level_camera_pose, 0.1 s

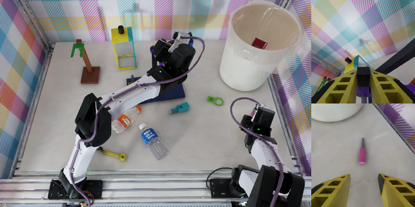R 398 895 424, 30 71 64, 91 0 -42, 43. L 20 653 639, -26 16 95, 81 57 13, 18. Camera 948, -1 87 50, 100 1 0
R599724356530571564591500458043 L505663410474516595581557513018

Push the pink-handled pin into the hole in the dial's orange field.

R600725357530571563590501457044 L505663410474515595581557513000
